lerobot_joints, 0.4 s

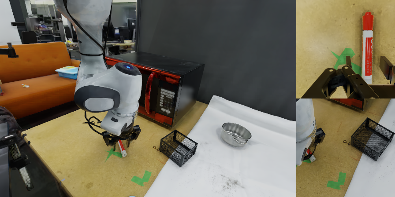R joints -12 50 14 -126 20 178 82, 500 37 23, 5 20 -98, 95 -30 -1, 52. Camera 268 -347 466, 61 65 -45, 75 -65 8
{"j1.pos": -12.5, "j2.pos": 50.4, "j3.pos": 14.4, "j4.pos": -126.4, "j5.pos": 20.4, "j6.pos": 177.6, "j7.pos": 82.5, "grip.pos": 59}

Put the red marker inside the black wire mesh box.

{"j1.pos": -12.2, "j2.pos": 51.9, "j3.pos": 14.2, "j4.pos": -125.1, "j5.pos": 20.2, "j6.pos": 178.5, "j7.pos": 82.1, "grip.pos": 59}
